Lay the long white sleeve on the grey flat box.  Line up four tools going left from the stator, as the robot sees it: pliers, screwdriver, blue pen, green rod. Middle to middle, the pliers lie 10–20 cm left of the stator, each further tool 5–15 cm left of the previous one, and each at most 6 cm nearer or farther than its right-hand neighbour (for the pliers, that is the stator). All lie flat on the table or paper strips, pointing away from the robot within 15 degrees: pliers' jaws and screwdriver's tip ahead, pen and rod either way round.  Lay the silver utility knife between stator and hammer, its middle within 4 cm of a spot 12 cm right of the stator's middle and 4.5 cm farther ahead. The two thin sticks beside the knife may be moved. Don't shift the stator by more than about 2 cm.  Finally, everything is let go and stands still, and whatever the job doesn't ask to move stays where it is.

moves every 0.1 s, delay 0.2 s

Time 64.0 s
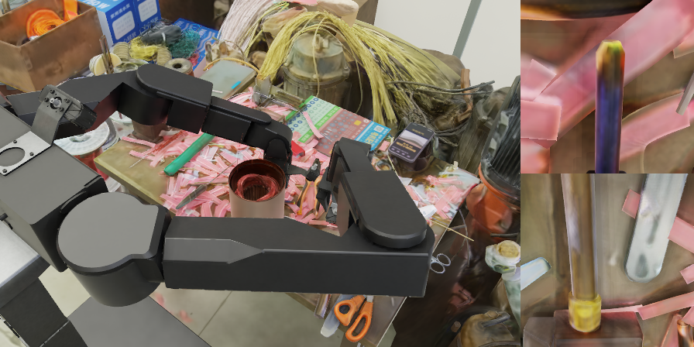C547 R544698403499600499408500539058e542616332 L509726439495597478487478403007e440644455

L473482532503483500494
L483487511500492500494
L484487510500492499494
L479486519502485499493
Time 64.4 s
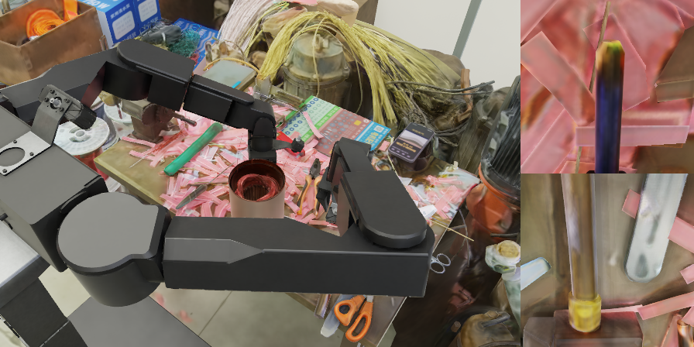C547 R544698403499600499408500539058e542616332 L500721451498598483508483402007e430638466

L481486521501490500494
L478487521502490500494
L476488517503486499493
L476489512501490500494e473497518
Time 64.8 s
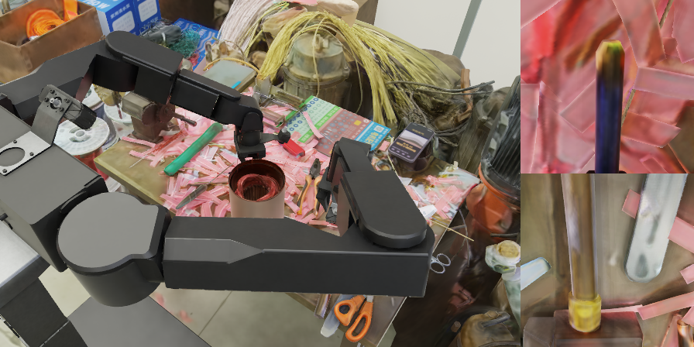C547 R544698403499600499408500539058e542616332 L493720457499599486523487404007e424636471

L474491516501489500494e470500518
L473494513502487498494
L470498509500490500494
L468499510500490501494
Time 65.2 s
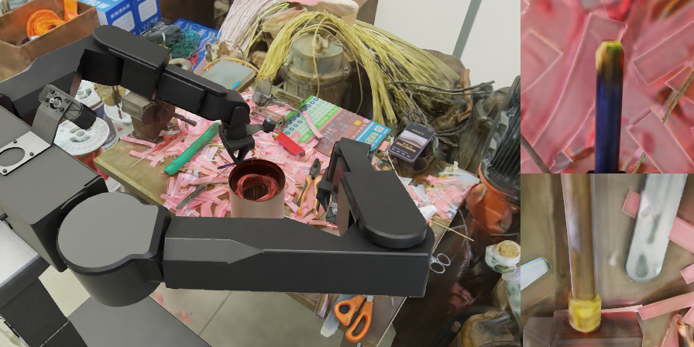C547 R544698403499600499408500539058e542616332 L483719463501600493542493410007e415636476

L468498511501487500493
L468498508500488500493
L468501508500488500493
L473502507501488500493
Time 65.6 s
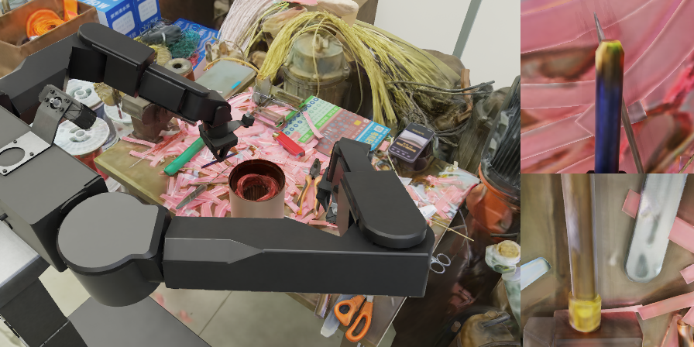C547 R544698403499600499408500539058e542616332 L470721467500600497557497418007e405637481

L475503505500489500493e475513507
L485500503499493499493e481510505
L494503503499496499493
L499505504500496499493
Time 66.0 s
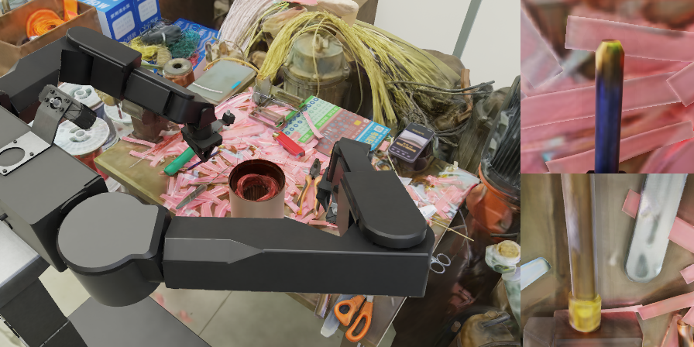C547 R544698403499600499408500539058e542616332 L462723468499600499567499426007e399640483

L500507504500495499493
L499507504500495500493
L501503505500496499493
L504502504500496499493
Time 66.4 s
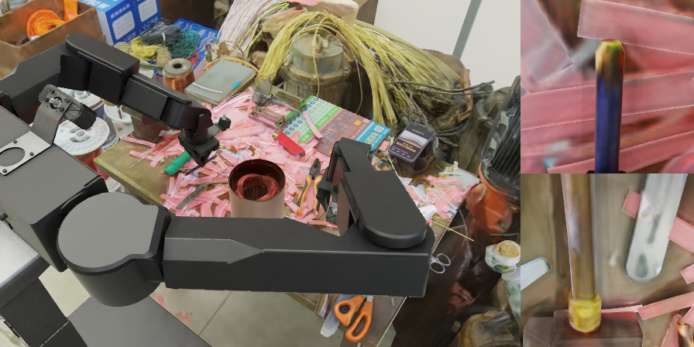C547 R544698403499600499408500539058e542616332 L459728468499600499570500429007e397645482

L503502503500496499493
L503503502500497499493
L503501502
L503500502
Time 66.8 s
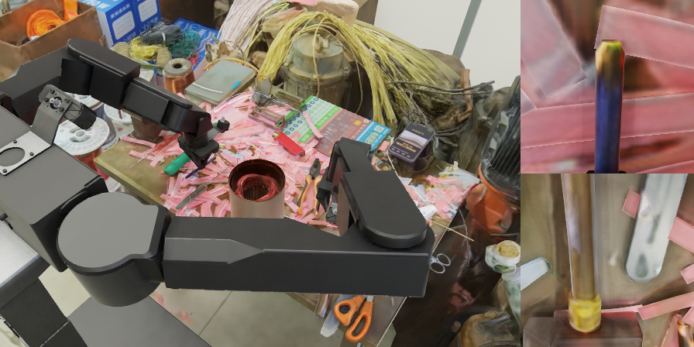C547 R544698403499600499408500539058e542616332 L459730469499600500572501431007e397647482

L503499502
L502499502
L502499502
L502499502
L502498502
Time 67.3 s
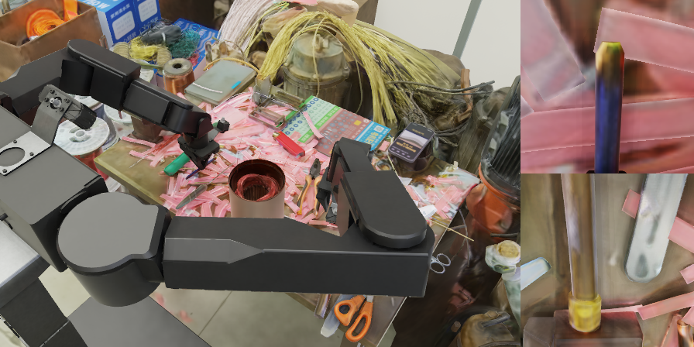C547 R544698403499600499408500539058e542616332 L460731469499600500573500431007e397647482

L501499502
L500499502
hold
hold
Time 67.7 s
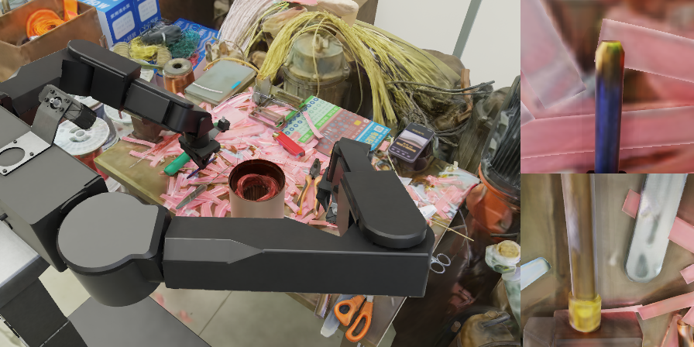C547 R544698403499600499408500539058e542616332 L460730469500600500573500432007e397647482

hold
L500499501500499500518
L500499501500499500518
L500499500500500500515
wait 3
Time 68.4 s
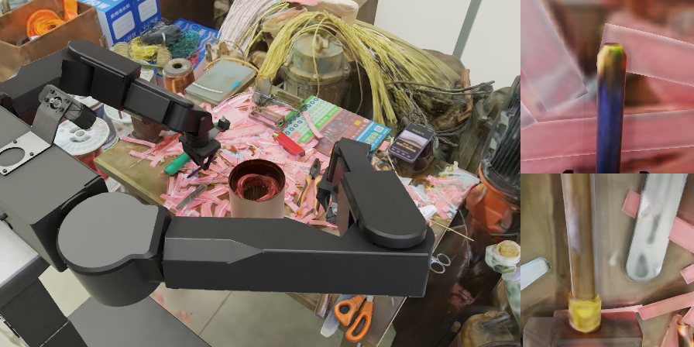C547 R544698403499600499408500539058e542616333 L460730470500600500574500432024e397647482

hold
R502503513500498500500 L500489499
R504506527500497499500 L500478500
R505508539500496499500 L501469501
R500511541500495500500 L501465505502501498500
R502511539500497500500 L497467506
